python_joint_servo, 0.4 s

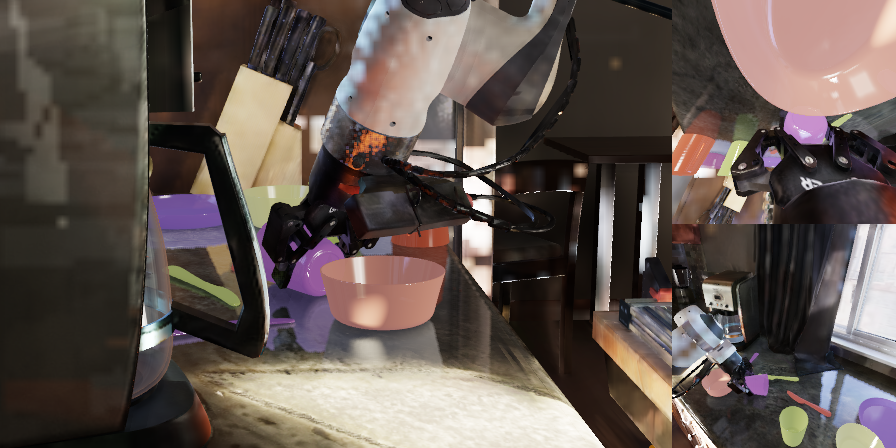R joints -8 4 11 -146 -75 150 125, 488 -21 19, 31 -43 -84, 82 58 1, 65. Camera 479 1007 271, -2 -98 -19, -100 2 0
arm.servo_j([-0.140, 0.071, 0.200, -2.551, -1.301, 2.617, 2.177])
arm.gripper.move(0.065)

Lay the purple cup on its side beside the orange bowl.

arm.servo_j([-0.139, 0.076, 0.201, -2.541, -1.327, 2.593, 2.196])
arm.gripper.move(0.089)
